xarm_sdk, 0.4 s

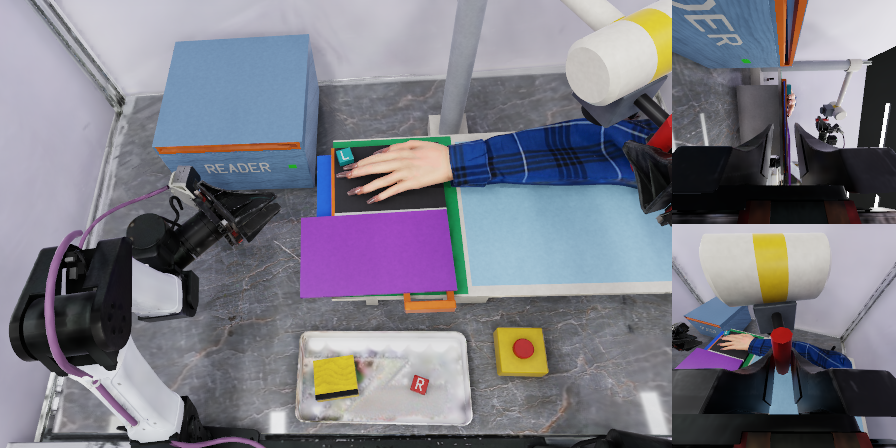R 313 -265 377, 94 35 0, 35 -94 0, 21. L 370 204 138, 71 -70 0, -1 0 100, 31. Camera -4 4 835, 43 11 -89, 6 -99 -10
right.set_servo_cartesian([313.1, -264.6, 376.5, 21.6, -89.7, 179.2])
right.set_gripper_position(223)
left.set_servo_cartesian([370.5, 203.9, 138.4, 89.7, -0.4, 45.6])
left.set_gripper_position(329)

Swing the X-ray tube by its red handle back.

right.set_servo_cartesian([343.2, -305.7, 375.3, 78.0, -88.1, 141.8])
right.set_gripper_position(187)
left.set_servo_cartesian([370.4, 203.9, 138.5, 89.7, -0.3, 45.5])
left.set_gripper_position(333)
